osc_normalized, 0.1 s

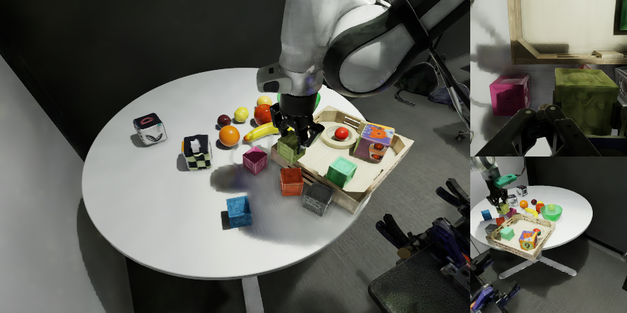R 514 240 132, 2 -1 -100, -97 -25 -1, 48. Camera 163 535 554, 65 -26 -71, -44 -90 -8

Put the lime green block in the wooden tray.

[0.034, -0.078, -0.022, 0.000, 0.000, 0.000, 0.82]
